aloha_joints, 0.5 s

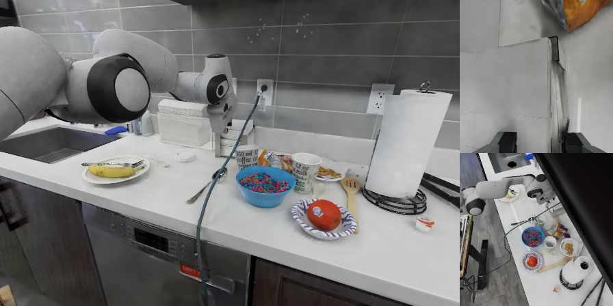R joints 18 64 -8 -44 8 126 127, 836 216 136, 32 9 -94, -89 -32 -33, 35. Camera 137 -371 400, 72 58 -38, 64 -77 1
[0.311, 1.112, -0.133, -0.763, 0.143, 2.207, 2.225, 0.45]

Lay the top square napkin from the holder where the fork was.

[0.291, 1.118, -0.107, -0.759, 0.187, 2.228, 2.171, 0.47]
